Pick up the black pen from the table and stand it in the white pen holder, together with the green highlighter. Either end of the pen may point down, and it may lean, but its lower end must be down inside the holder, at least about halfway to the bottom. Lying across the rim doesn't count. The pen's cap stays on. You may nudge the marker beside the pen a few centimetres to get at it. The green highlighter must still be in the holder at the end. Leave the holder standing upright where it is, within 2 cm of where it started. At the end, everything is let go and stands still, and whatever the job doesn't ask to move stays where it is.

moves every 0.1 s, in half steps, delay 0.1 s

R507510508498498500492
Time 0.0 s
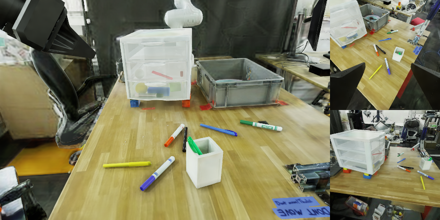C526 R464517337559563549564500423087

R515522515496496499492
R529542529494490501492
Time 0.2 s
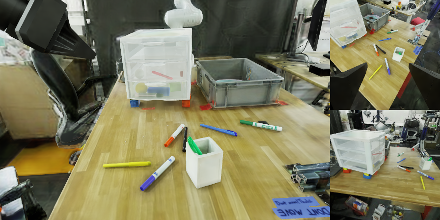C526 R465518338559564549564499423078

R537554538492486500494
R545568550486480499490
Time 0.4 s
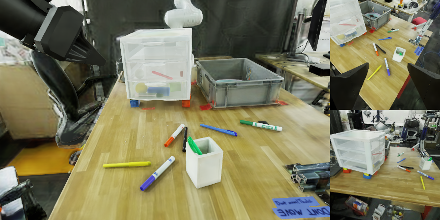C526 R468523340557565550567497426070

R550578555482474498500
R557584559480468498489
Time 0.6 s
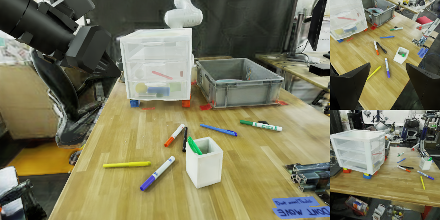C526 R472530346554568550572494431063

R558584563482464500500
R560586564482464500488
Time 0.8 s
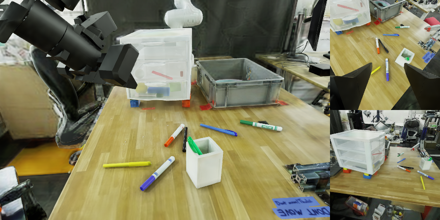C526 R478539352548571551580489441055

R558588565482462498500
R560586564484462497488
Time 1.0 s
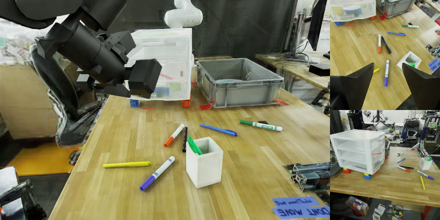C526 R484548358540575552587486452048

R560584566486462497500
R562586564488464499488
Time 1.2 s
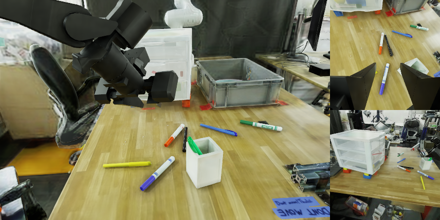C526 R489558364534578553592484465040

R562586566492466500500
R557578561494474499495
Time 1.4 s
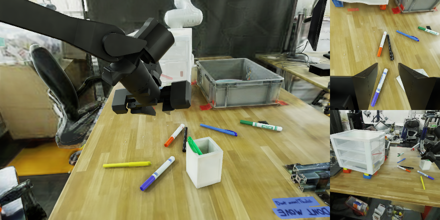C526 R495567371526580554596483478032

R552572554496482497500
R544556544498492498500
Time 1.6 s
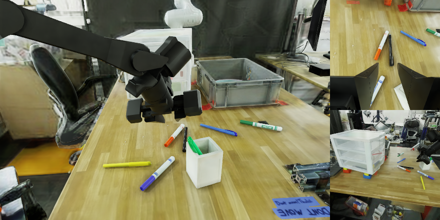C526 R501575376522581554598483486033

R533544536
R522530523
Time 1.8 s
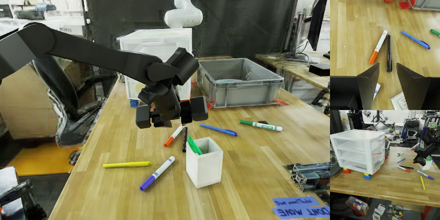C526 R505581381521581554598482489031

R517518516
R509506508
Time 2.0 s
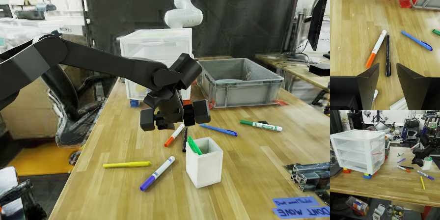C526 R506584383521581555598482489031

R504502503
hold
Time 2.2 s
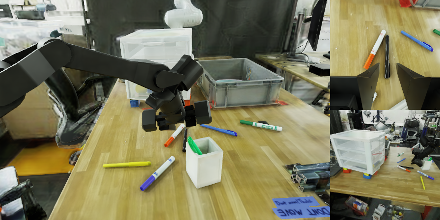C526 R507585383521581554598482489031

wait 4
R502508502
R503522505
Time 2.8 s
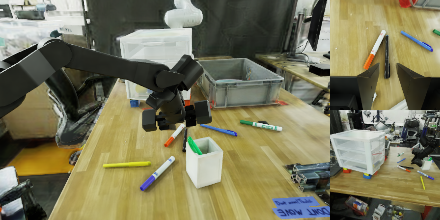C526 R507585384521581555598482489031

R509534508
R512542509
